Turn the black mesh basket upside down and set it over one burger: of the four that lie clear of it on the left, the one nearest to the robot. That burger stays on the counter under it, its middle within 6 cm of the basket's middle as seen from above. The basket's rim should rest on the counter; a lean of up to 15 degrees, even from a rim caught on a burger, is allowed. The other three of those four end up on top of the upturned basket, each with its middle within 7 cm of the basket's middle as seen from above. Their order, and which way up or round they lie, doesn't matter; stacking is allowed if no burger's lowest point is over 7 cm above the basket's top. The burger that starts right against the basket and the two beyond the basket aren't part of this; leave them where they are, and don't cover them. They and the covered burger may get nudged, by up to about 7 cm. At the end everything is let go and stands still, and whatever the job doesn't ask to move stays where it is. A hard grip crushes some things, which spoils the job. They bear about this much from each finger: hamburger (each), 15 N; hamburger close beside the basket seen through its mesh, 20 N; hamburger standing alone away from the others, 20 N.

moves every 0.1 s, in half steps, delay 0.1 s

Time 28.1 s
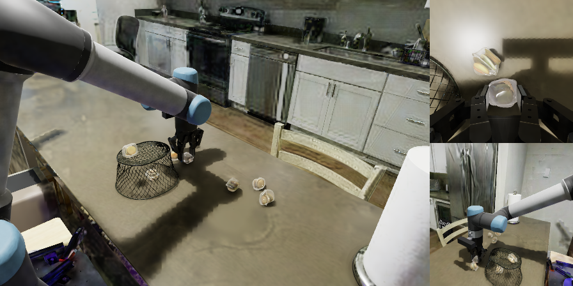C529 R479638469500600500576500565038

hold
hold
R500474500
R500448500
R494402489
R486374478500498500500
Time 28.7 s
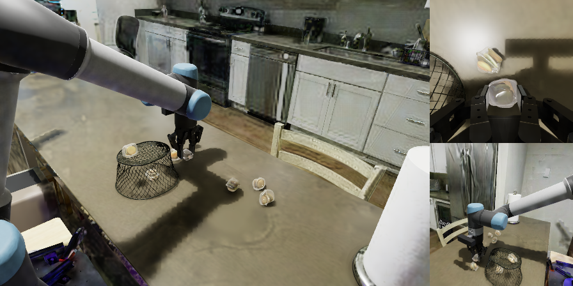C529 R478634469500600500576500565038

R478352463500494500500
R475352460502492499500
R468360446501492497500
R459368434501490497500
R444408410500486500500
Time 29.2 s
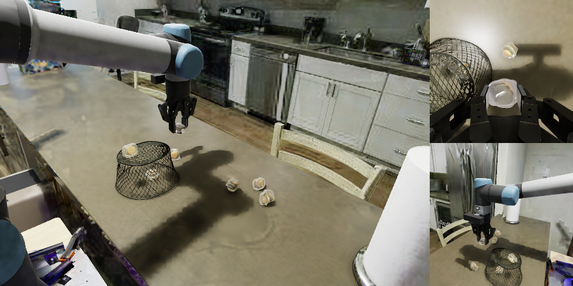C529 R472602459500600500573501569038

R434444392500484500500
R432508388500484500500
R435546396502486499500
R455566427500490500500
R470558453
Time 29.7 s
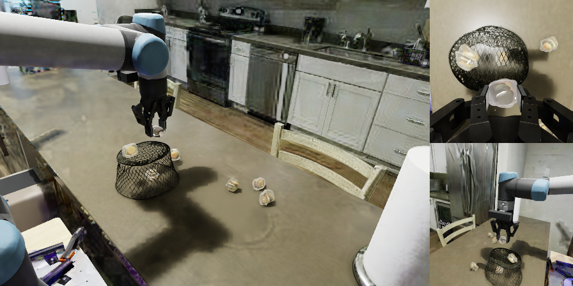C529 R459597439500600500565501576038

R489532483
R495514491
hold
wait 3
R502512499
R502526499
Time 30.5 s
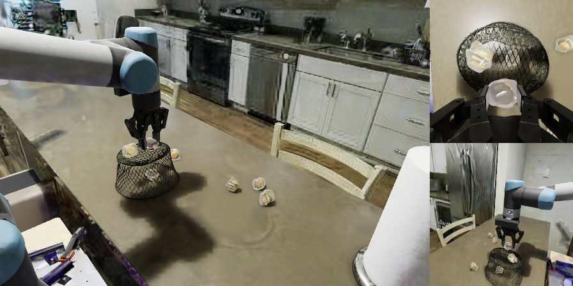C529 R456605433500600500564500577038

R502534499
R500534500
R500522500500500500519
R500512500500500500519
R500504500500500500517
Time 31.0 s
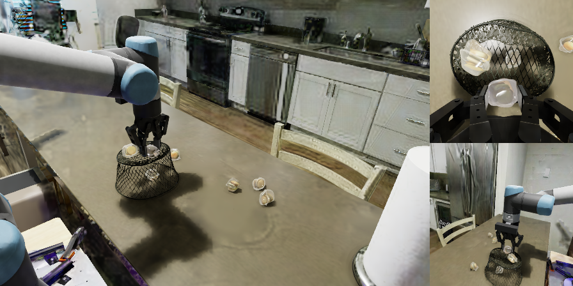C529 R456610433500600500564500577046

hold
hold
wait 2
R500480500
R500458500
R506436521500512500500
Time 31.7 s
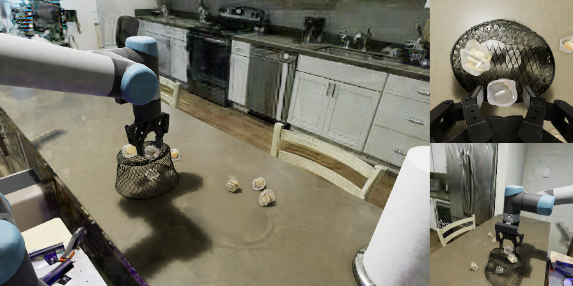C529 R456609432500600500564500577056

R514434544500524500500
R521448571500542500500
R523466583502548499500
R523482587502554499500
R523486587500554500500
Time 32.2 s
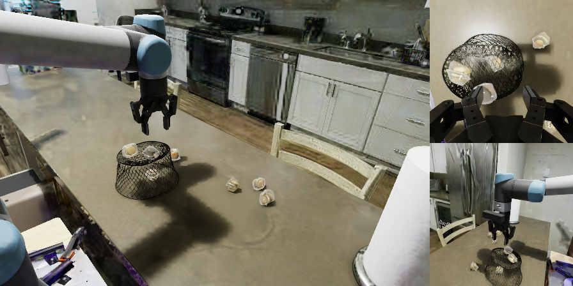C529 R459598445500600500581500558056

R522510586500554500500
R522530586500552500500
R519564578502546499500
R519582576500540500500
R516598569500532500500
